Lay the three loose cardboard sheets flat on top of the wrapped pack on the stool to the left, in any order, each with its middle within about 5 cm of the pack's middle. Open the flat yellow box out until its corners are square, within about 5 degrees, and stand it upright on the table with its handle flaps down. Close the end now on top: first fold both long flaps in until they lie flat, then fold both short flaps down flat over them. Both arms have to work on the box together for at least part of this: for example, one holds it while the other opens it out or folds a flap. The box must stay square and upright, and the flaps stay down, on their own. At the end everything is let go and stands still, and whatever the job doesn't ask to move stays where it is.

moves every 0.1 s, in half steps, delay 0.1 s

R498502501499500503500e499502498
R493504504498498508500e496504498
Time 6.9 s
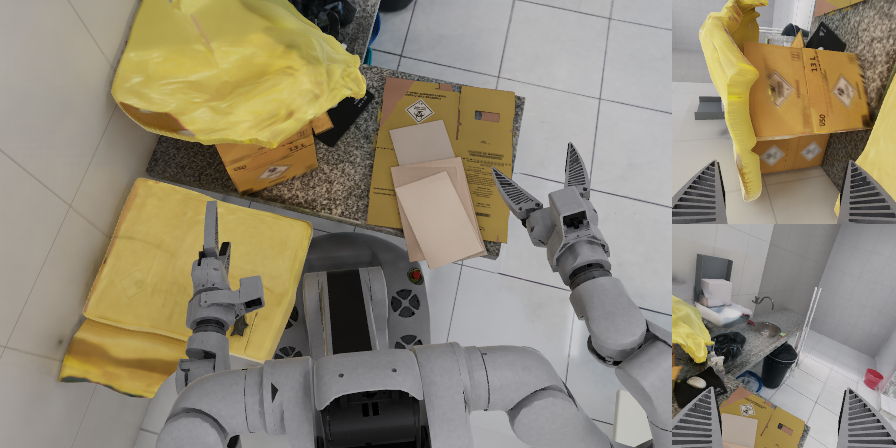C570 R581718361490538592594473522119e622739239 L435773351494536593505593464119e463736189

R484508509497496518500e491510493
R480512514496496528500e487514489
R481516518495498535500e481518483
R482518525492498542500e479518480
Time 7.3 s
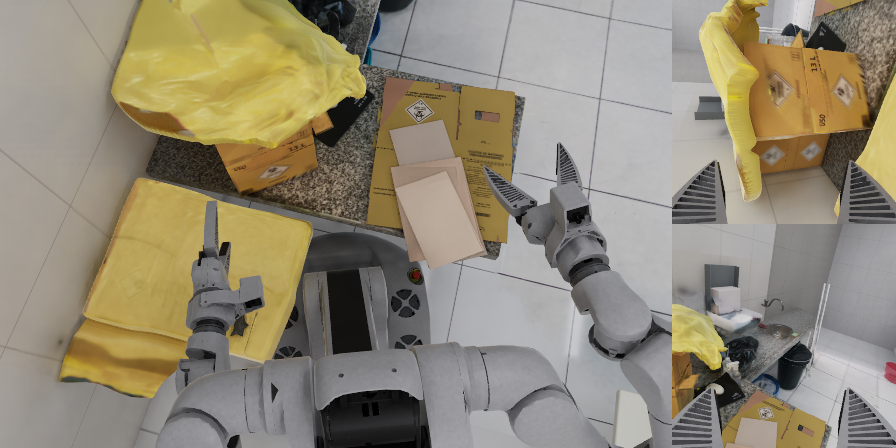C570 R577721363480539590596490526119e619741237 L435773351494536593505593464119e463736189

R484524528491500547500e475518478
R493530532489502553500e467522471
R501540534490506557500e459524466
R512552537489510560500e452524458
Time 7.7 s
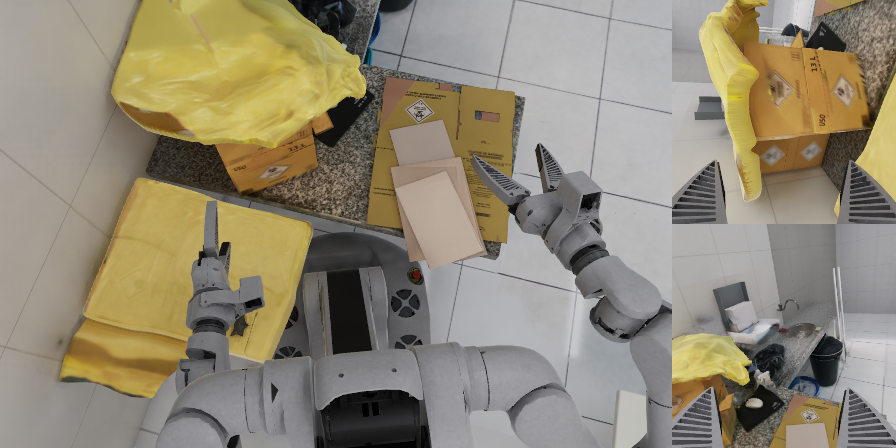C570 R573728370466536587593527525119e613745232 L435773351494536593505593464119e463736189

R520566537487514561500e449522456
R529584534486518559500e445518454
R534602526485522558500e440514449
R538620517484526556500e435508445
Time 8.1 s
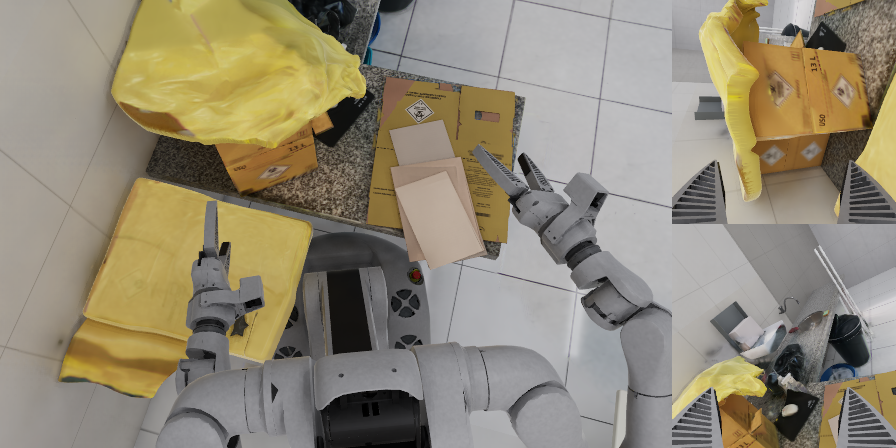C570 R575745376461528588575566512119e602749224 L435773351494536593505593464119e463736189

R535638505482528552500e434502446
R529652490480530549500e432496447
R520662474480532544500e431492450
R509664460478530538500e432486452
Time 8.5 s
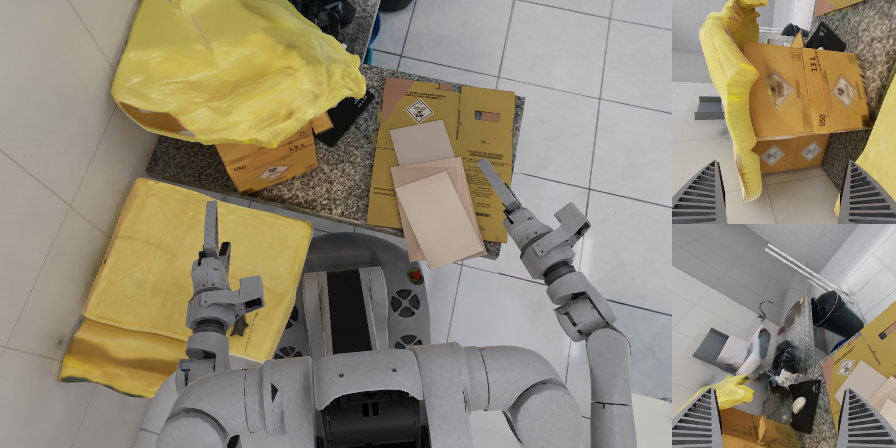C570 R578775375468527591547588490119e589749214 L435773351494536593505593464119e463736189

R496662446478528534500e437482456
R484652437478526529500e439478459
R473640430480524526500e441476463
R465622428483522522500e446474467
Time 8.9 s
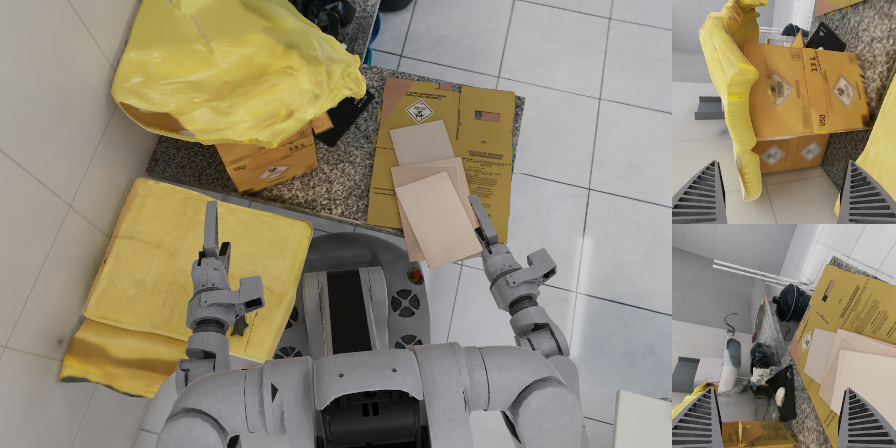C570 R573805363476534591523593471119e577746206 L435773351494536593505593464119e463736189

R463606429482520517500e453474472
R464586435485516514500e461476477
R469566447487512510500e469480483
R476546459490508506500e477486488
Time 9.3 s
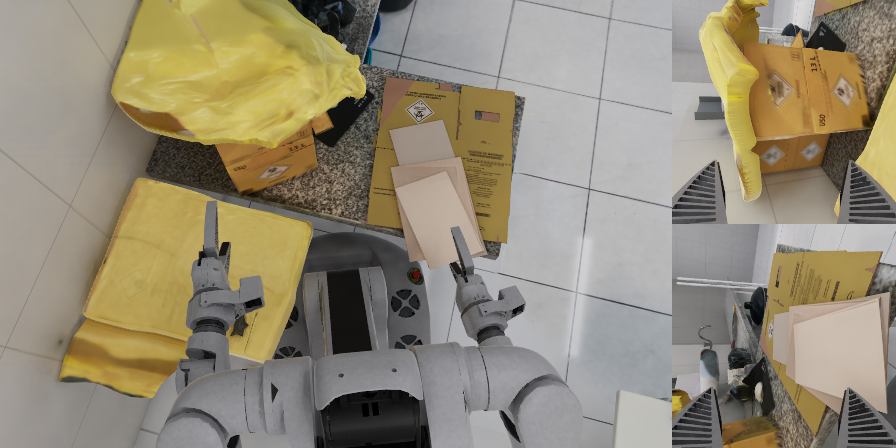C570 R564823350482541589509591460119e569742201 L435773351494536593505593464119e463736189

R486526476495504503500e487490494
R496514489e495496496
R500506496
hold
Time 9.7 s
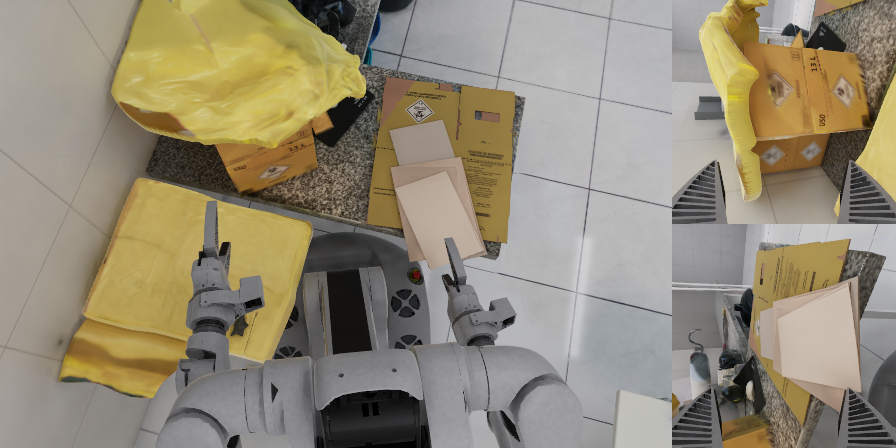C570 R562826347483543589507590458119e567740200 L435773351494536593505593464119e463736189

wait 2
R502506499e497502502
R507516500503502501500e494510506
R512528505507504500500e494520513
R514542508510506501500e492530521
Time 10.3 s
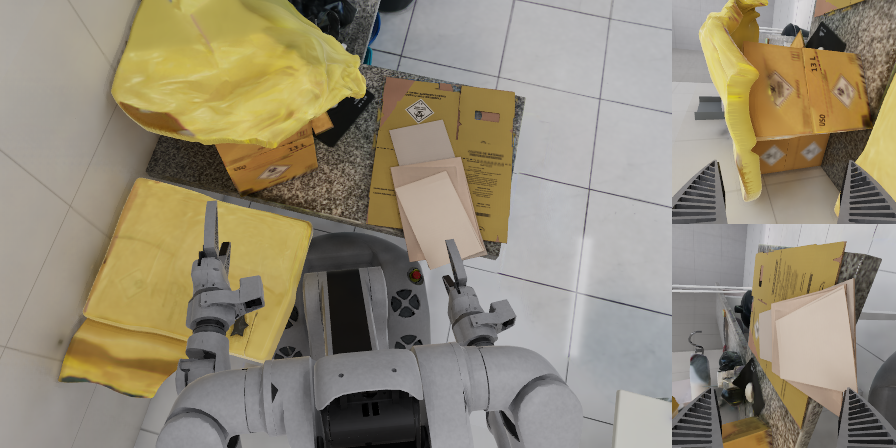C570 R563829347484541590506591459119e566742201 L435773351494536593505593464119e463736189

R517552509510506501500e487538529
R517558509512506500500e485544537
R512560509514506501500e483548542
R507562508517506502500e482550548
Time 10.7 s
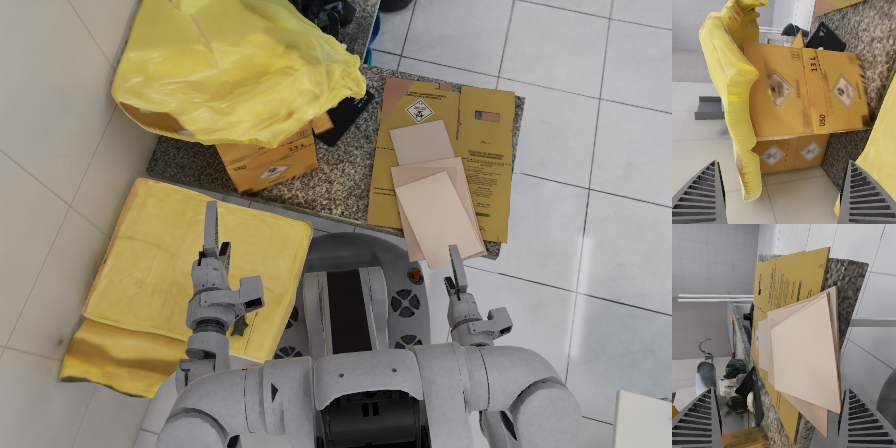C570 R566840348488533594504594467119e563750208 L435773351494536593505593464119e463736189

R502560503517506502500e480550553
R494556501517506502500e481548555
R487548501515504503500e481546558
R482540501514502501500e481542558
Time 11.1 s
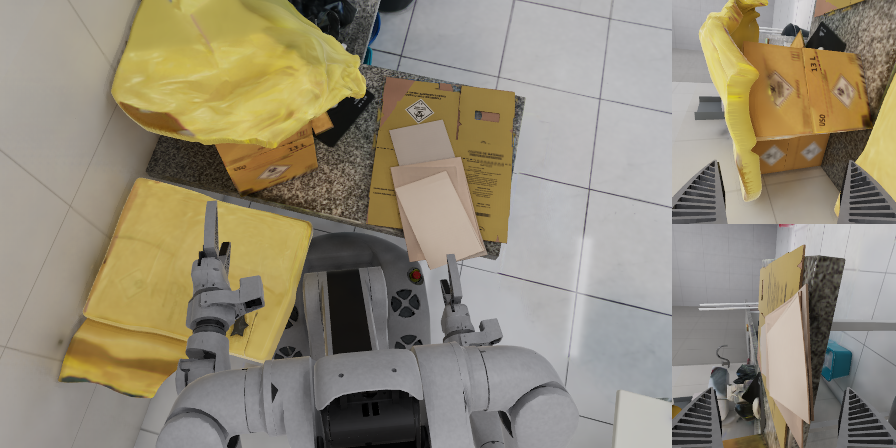C570 R566851347491521597502598479119e560759218 L435773351494536593505593464119e463736189

R477530497514500501500e481538558
R475524496514500501500e483534554
R475518496513500502500e486528550
R477510500510498501500e488522542
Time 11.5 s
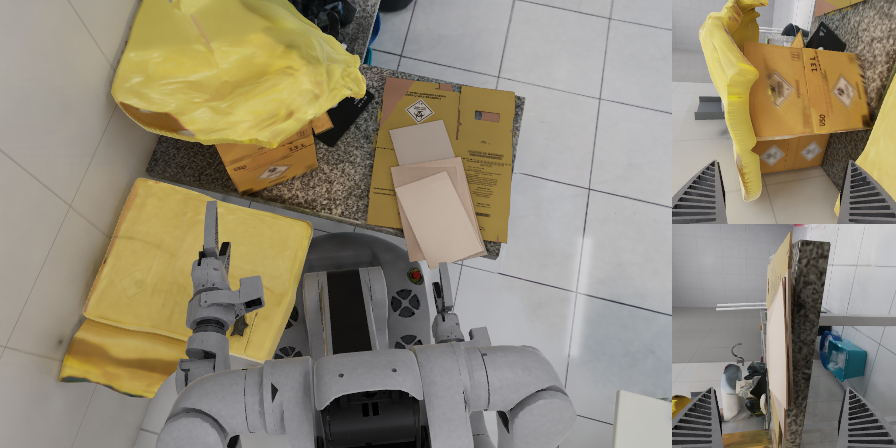C570 R561855345491512599501599489119e557765227 L435773351494536593505593464119e463736189

R482506501507498500500e490516531
R491502501e495510519
R497502502e499504510
hold
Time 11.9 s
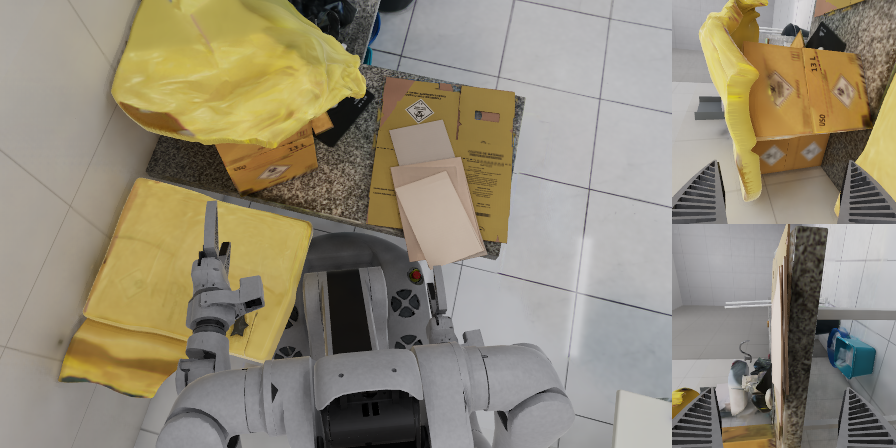C570 R558856345490509599501600491119e555767231 L435773351494536593505593464119e463736189

hold
hold
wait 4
R503500512500500500460
R503502524500498500460
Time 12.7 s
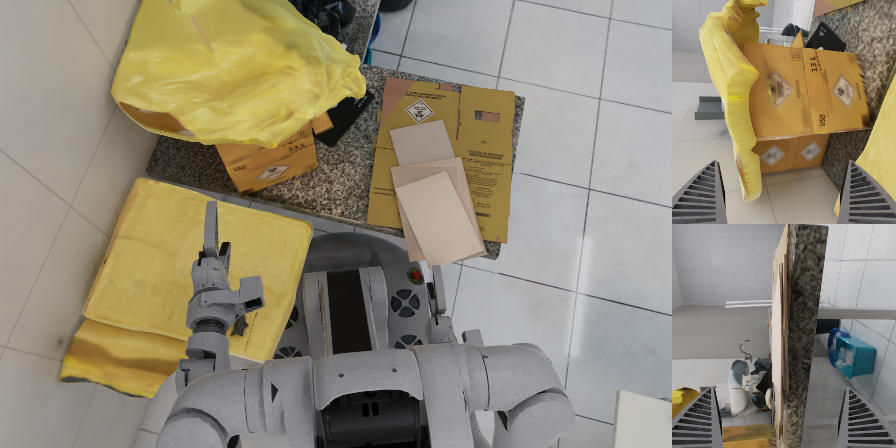C570 R558856346490508599501600492100e555768232 L435773351494536593505593464119e463736189

R503504528501498502460
R502504527501498502479
R502502527500498500487
R504502526
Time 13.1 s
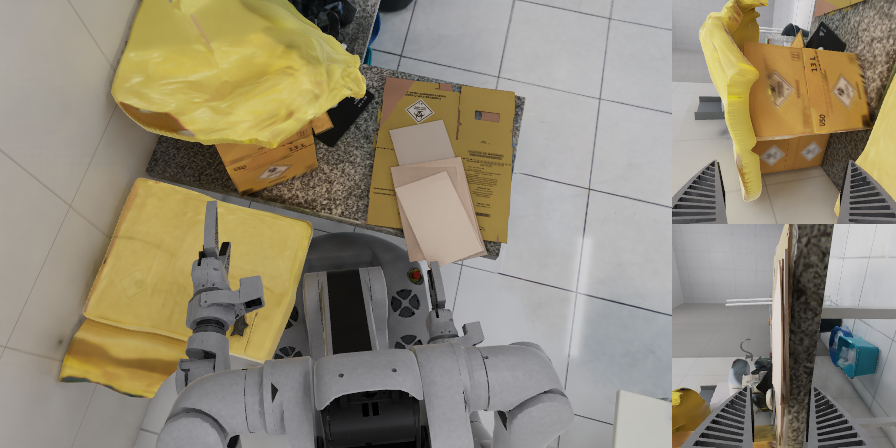C570 R559857351488508599501600492053e556769235 L435773351494536593505593464119e463736189

R502502520
R502502520501498502477
R501504518499498503477
R501502518500500500490
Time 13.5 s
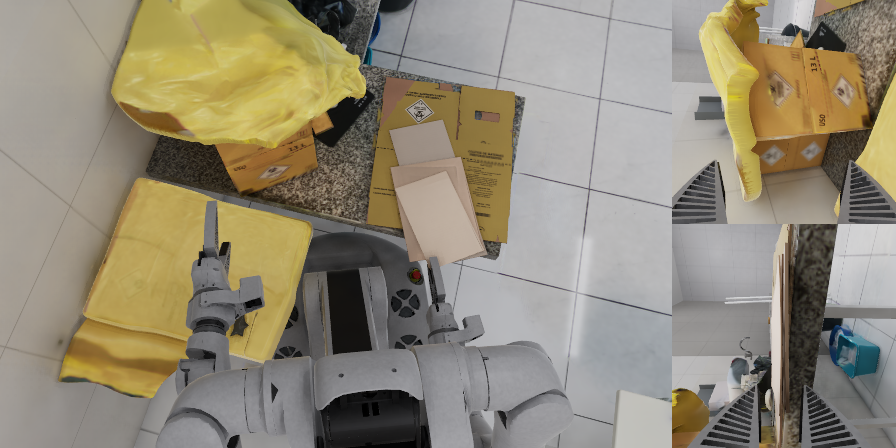C570 R558857355487508599501600492027e557770238 L435773351494536593505593464119e463736189

R503502517
R504502514
R504504511
R503504510
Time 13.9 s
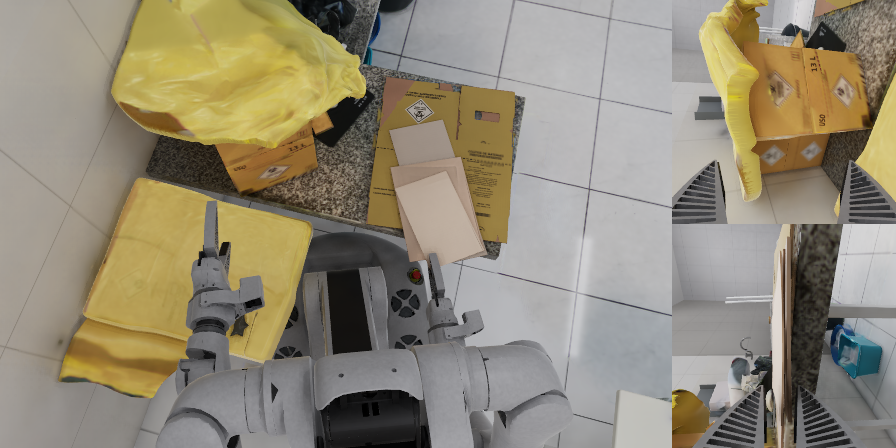C570 R558857357487507599501600493029e557771239 L435773351494536593505593464119e463736189

R503504510
R503504510
R503504510498500501500
R503502510
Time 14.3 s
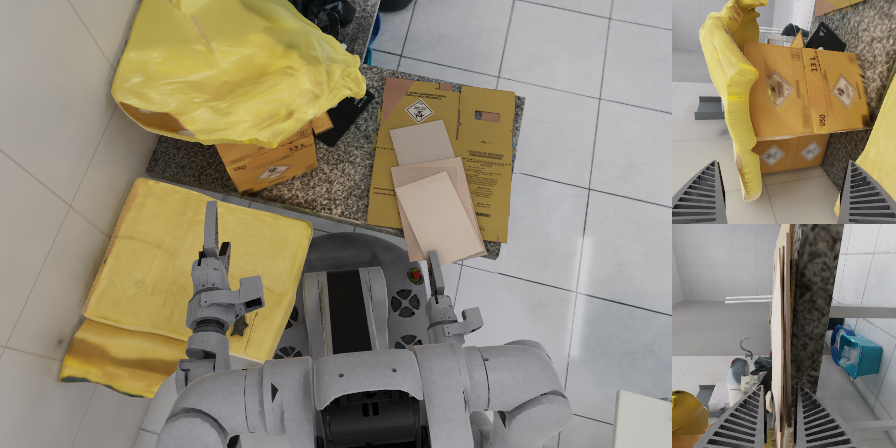C570 R558858359487508599501600492029e557771241 L435773351494536593505593464119e463736189

R503500510
R503500510
R503500510
R502502508
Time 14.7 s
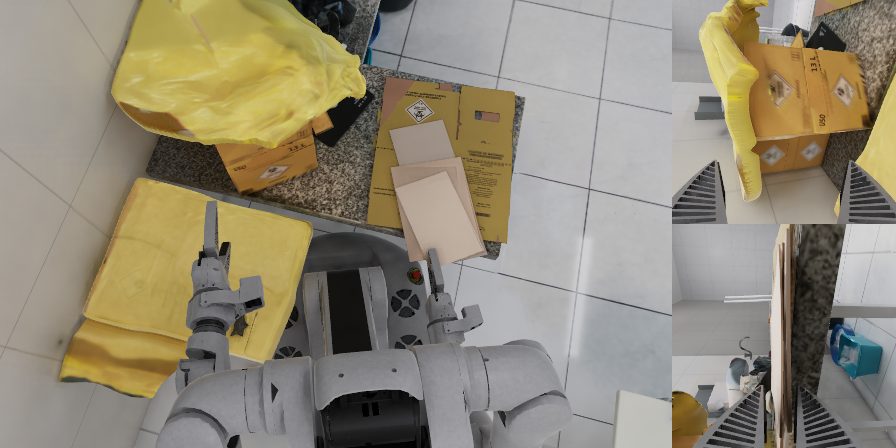C570 R558858361487508599501600492029e557772241 L435773351494536593505593464119e463736189

R502502508
R504502507
R504504507500500500495
R502504508500500500495
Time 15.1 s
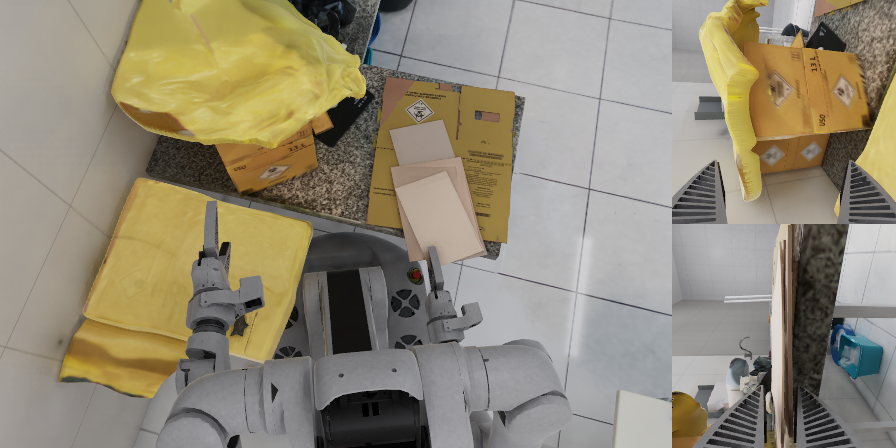C570 R558858362487508599501600492027e557772242 L435773351494536593505593464119e463736189

R501500506
R502500503500500500476
R503500501498500501476
R503502501498500501489
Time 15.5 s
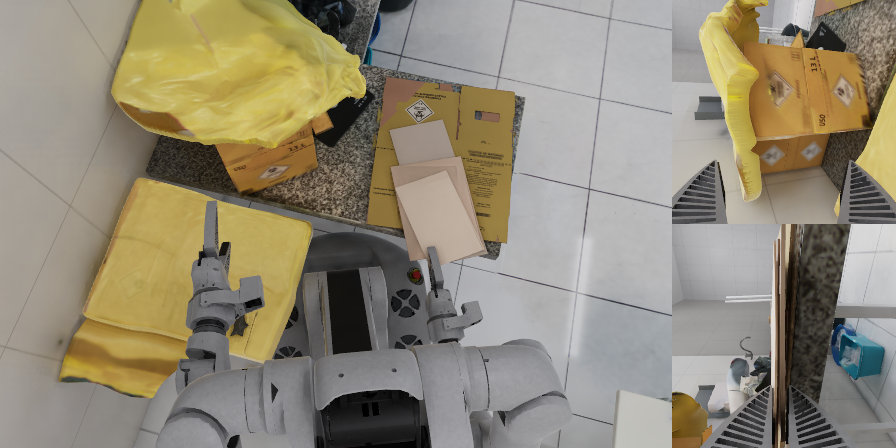C570 R558857363487507599501600493011e557772243 L435773351494536593505593464119e463736189

R502508496498500501490
R502510496498500501490
R502508496498500501490
R503506498
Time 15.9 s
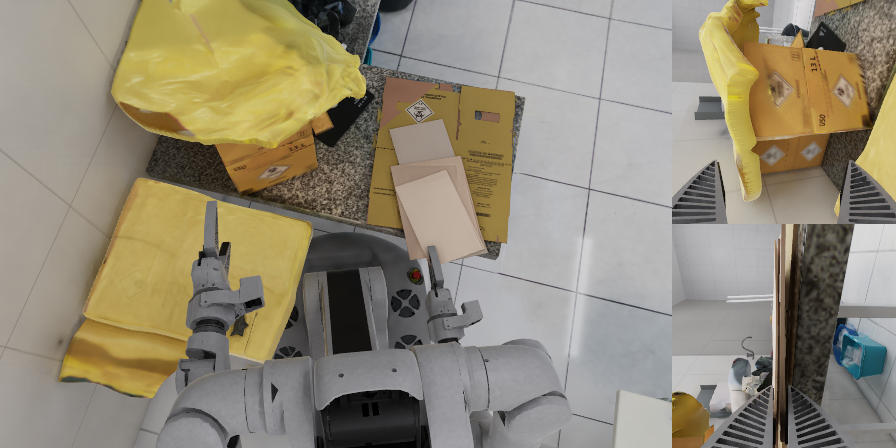C570 R558857363487506599501600494011e557772243 L435773351494536593505593464119e463736189

R502506499
R501506497
R501506497
R502506499
R502506499
R501506497
R502506496
R506472475503490501490
R511438452511478503490
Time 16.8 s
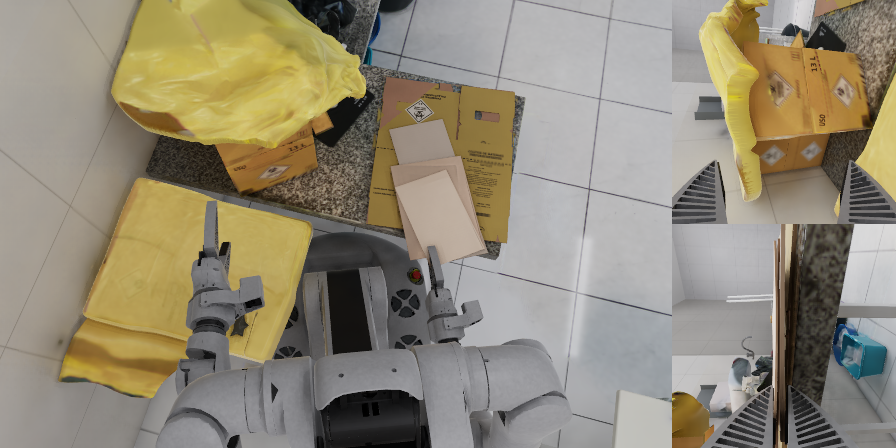C570 R558855362484505599501600495010e560771241 L435773351494536593505593464119e463736189

R509434444507468500491
R506444450502462499493
R500448456499460498493
R499450459499460498492
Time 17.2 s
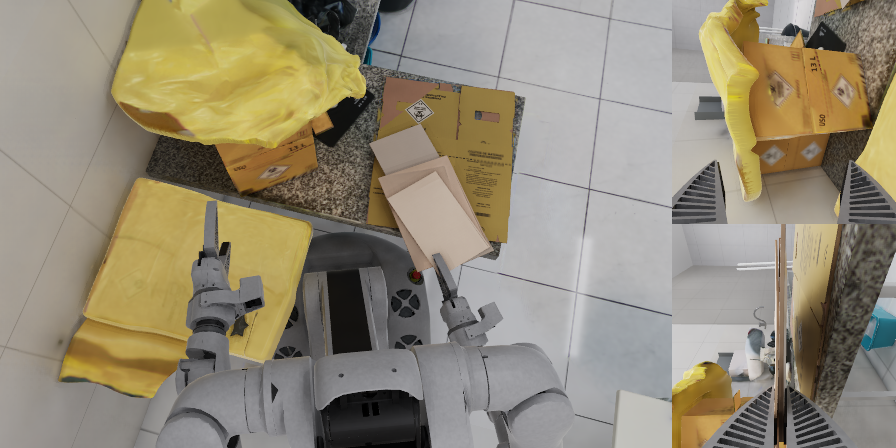C570 R559843353461502592501600498007e575767233 L435773351494536593505593464119e463736189

R498450462499460498493
R498448464499460498492
R498444464499460498492
R496444465498460497493
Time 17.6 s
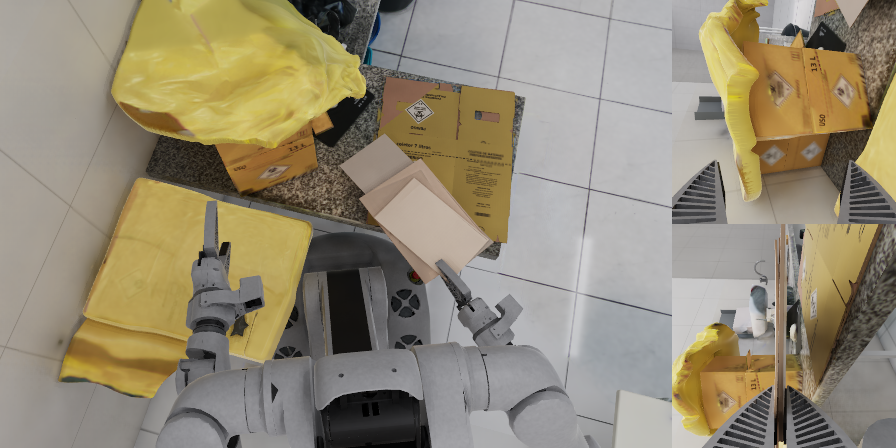C570 R559834346438504579502600497008e592761232 L435773351494536593505593464119e463736189

R496442465498460497492
R494440466499458498493
R496440470498458497492
R498438473498460497492
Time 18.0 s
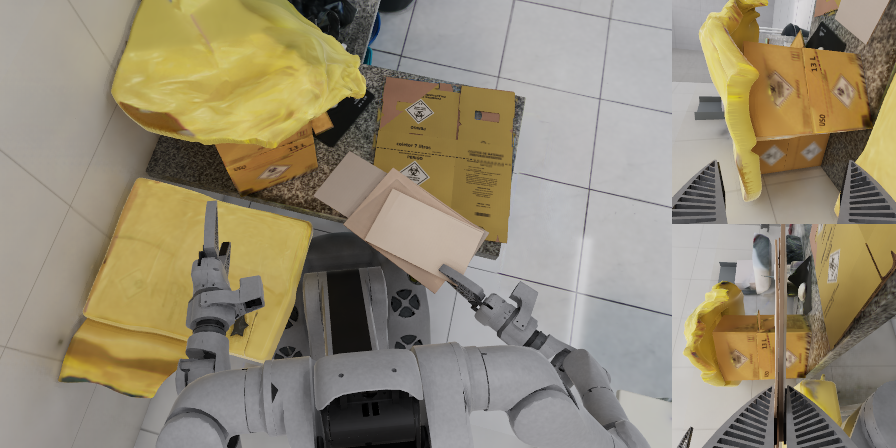C570 R558823340420506559505600497007e607754237 L435773351494536593505593464119e463736189

R497436472498460497493
R499438470498460497492
R499462482499474498492
R498484497500490500493
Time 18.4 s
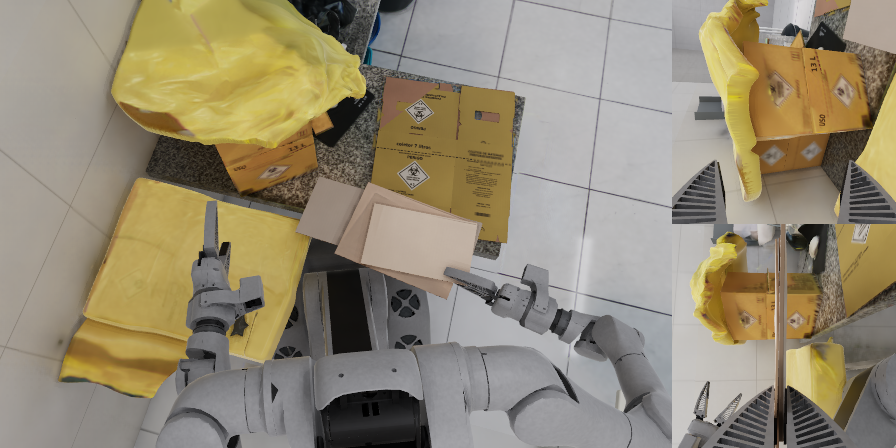C570 R558812335408508539507600497008e617748244 L435773351494536593505593464119e463736189

R496498498
R495498496
R495498496
R495498496
R496498498
hold
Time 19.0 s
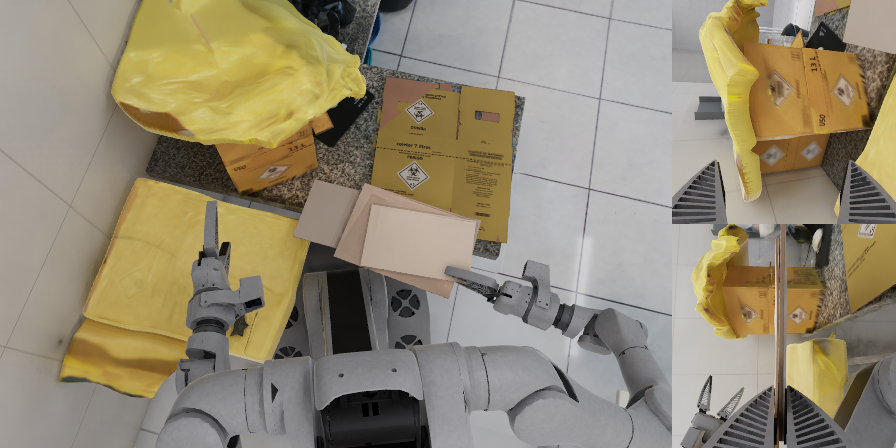C570 R558812335408508538507600497008e618747246 L435773351494536593505593464119e463736189

hold
R499500498500500500494
R500500500500500500493
R501500502500500500492
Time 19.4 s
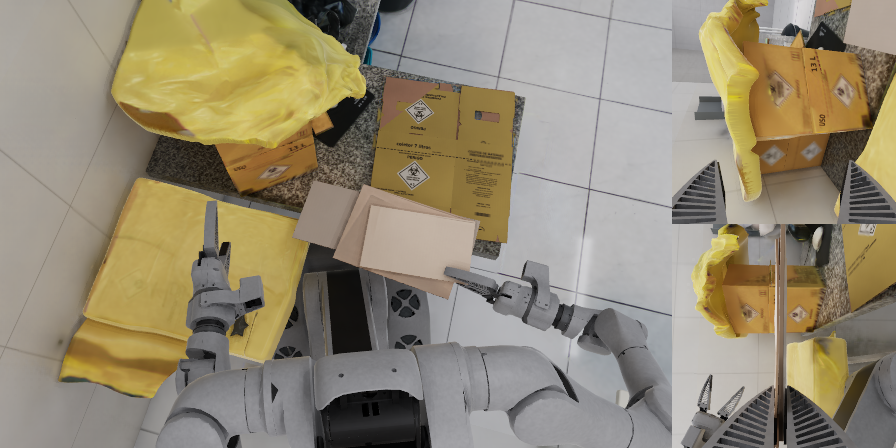C570 R558812335408508538507600497008e618747246 L435773351494536593505593464119e463736189

R501500502500500500492
R501500502500500500492
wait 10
R496504500e497502499
R479514503499500503492e490512503
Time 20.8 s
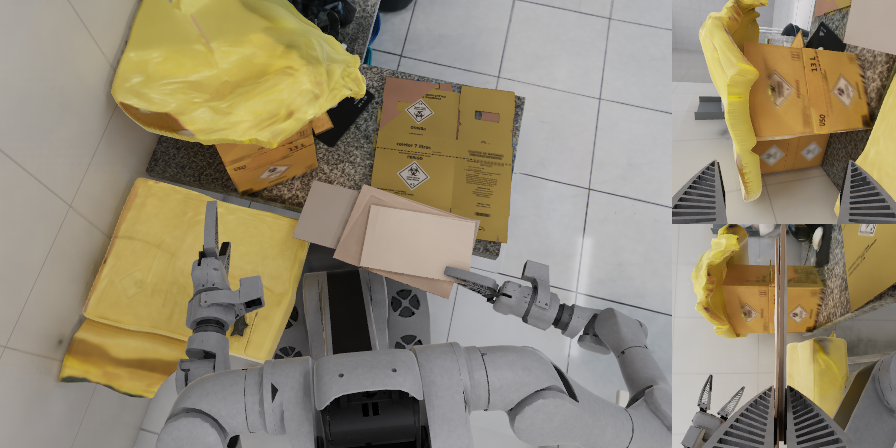C570 R558812335408508538507600497008e617748246 L435773351494536593505593464119e463736189

R453526511499502505493e479528508
R429534526499502505492e469540514
R404534534499502510493e459550524
R376532538500498512492e449558535
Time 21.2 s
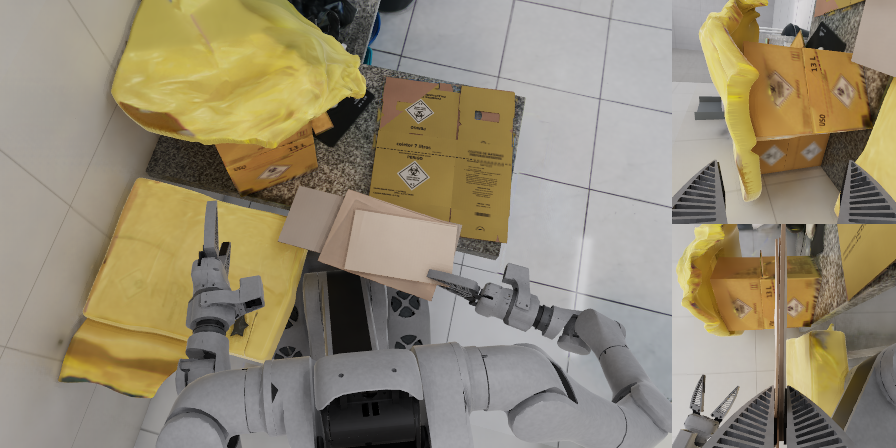C570 R543820335407505537503600492008e612755249 L435773351494536593505593464119e463736189

R350526544501494513492e441562549
R325514545501490513494e433562560
R310500544503486512492e429556569
R298488535504482511493e427550578
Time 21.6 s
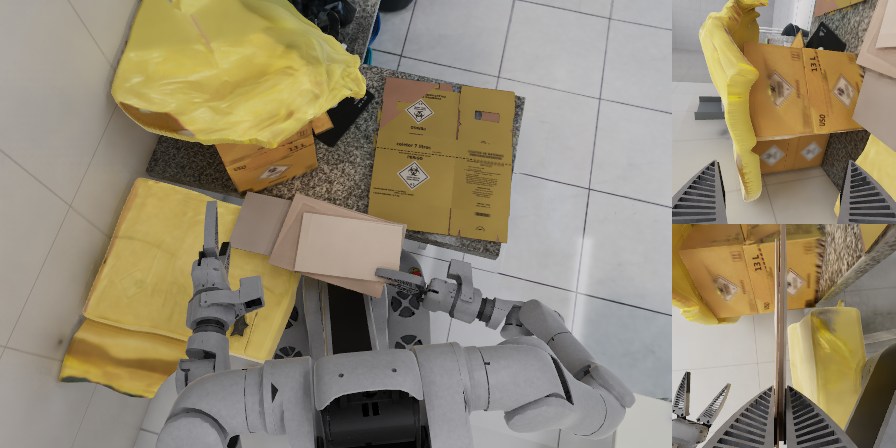C570 R509826339404499528496599489008e600765259 L435773351494536593505593464119e463736189

R296476525508478509492e427540585
R304466514511474507492e429530588
R319462504514474504492e432520586
R340462497513476499493e440512579
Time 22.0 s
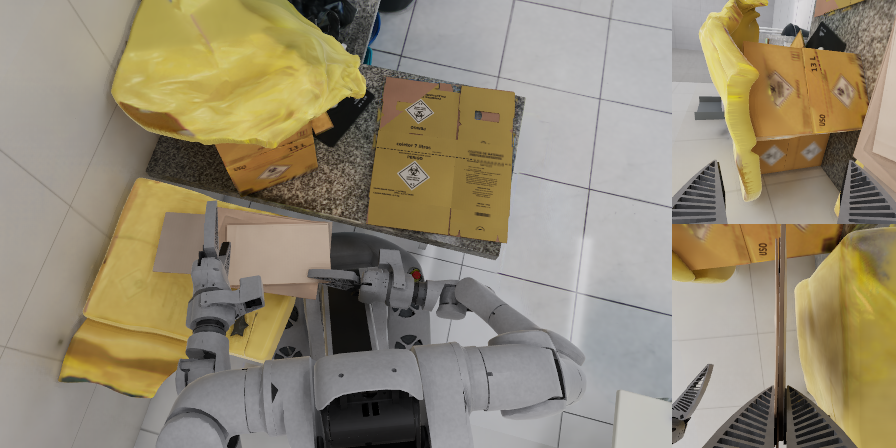C570 R470824336401495509494600492008e587772274 L435773351494536593505593464119e463736189

R366466489513476499493e449504572
R394470486512480497492e458500562
R424478496511486498493e469498546
R452482498507492500492e480498528
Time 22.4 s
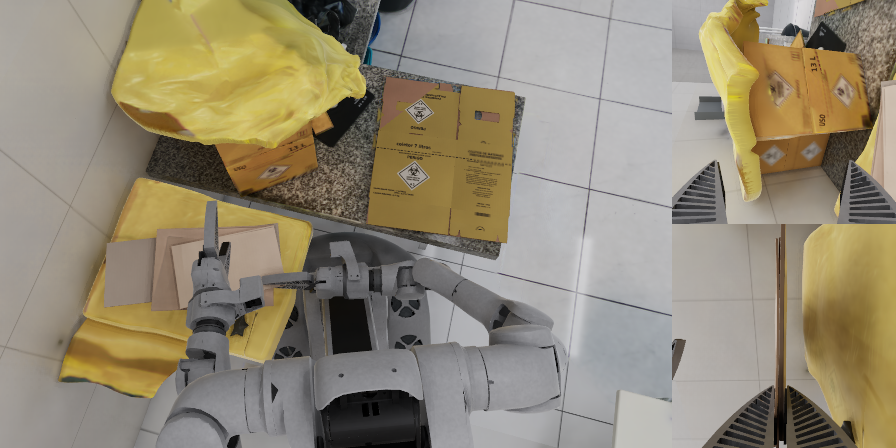C570 R448821331400498493498600498008e579773285 L435773351494536593505593464119e463736189

R479488508504498500492e489498513
R493492509
R497492506
R499494505
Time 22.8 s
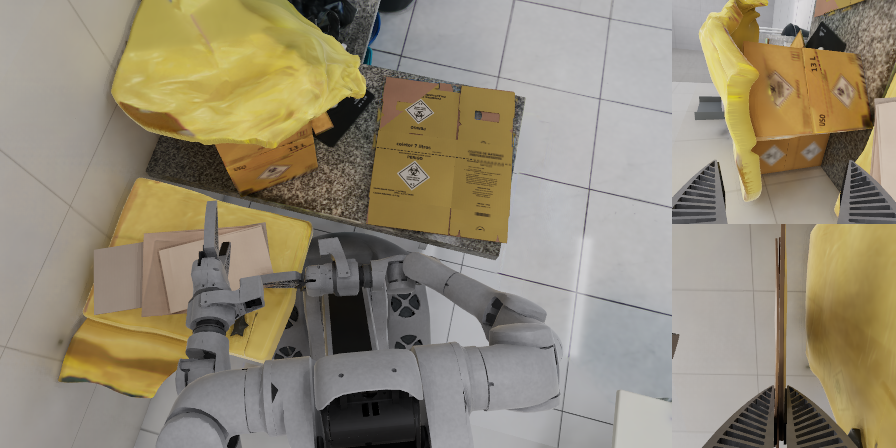C570 R445820331400498492498600500008e577772287 L435773351494536593505593464119e463736189

R499494505
R499494505
R499496503
hold
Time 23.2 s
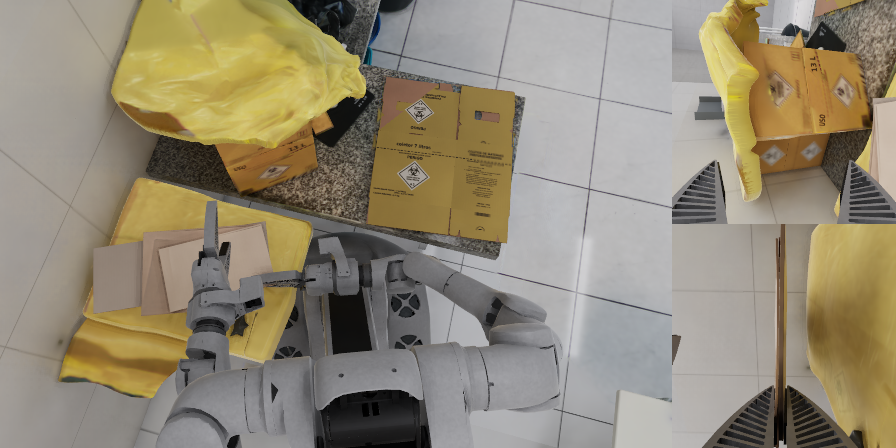C570 R445819332400498492498600500008e577772287 L435773351494536593505593464119e463736189

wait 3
R500512500500500496493
R500524500501500490492
R500528500501500490493 Le456494489
R502528499501500490494 Le442490485
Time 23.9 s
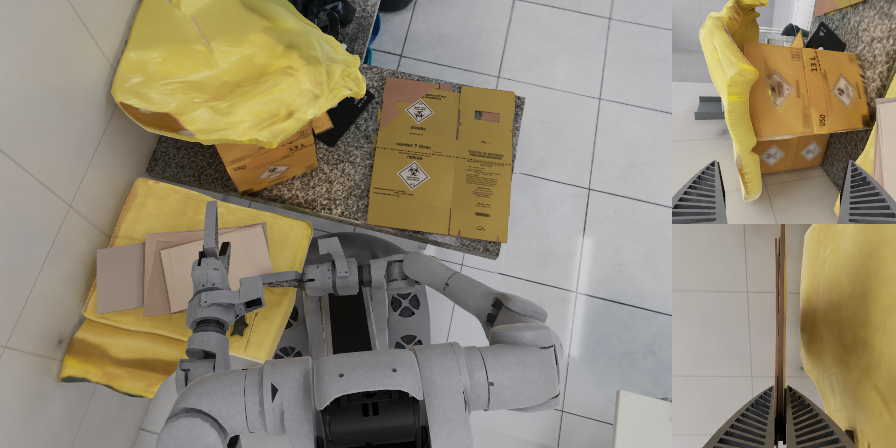C570 R445822332400503492503600500008e578772287 L434773351493536593506593464119e462736188

R502532499500500488492
R500528500500500488492
R500526500501500490526 Le451492492
R503534498500500488526 Le441490491
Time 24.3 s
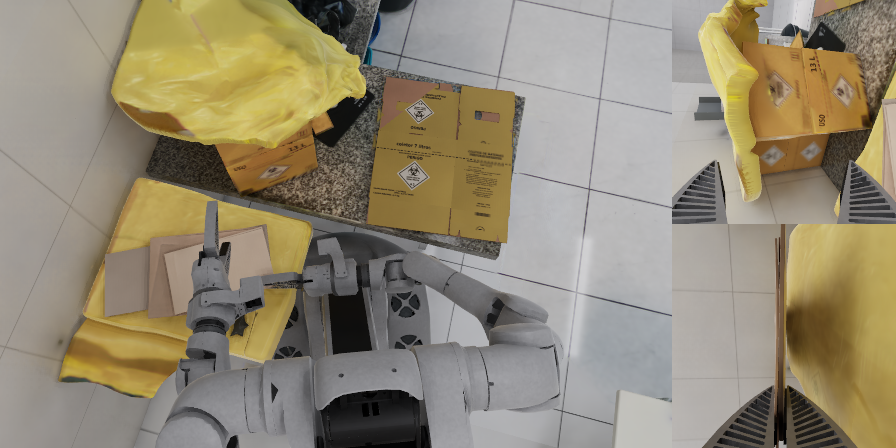C570 R445827332401509492509600501013e578772287 L434773351494536593506593464119e456735187

R502538496500500488521
R501524497500500493500
R506520499501500495500
R513526499500500493500 Le466494497
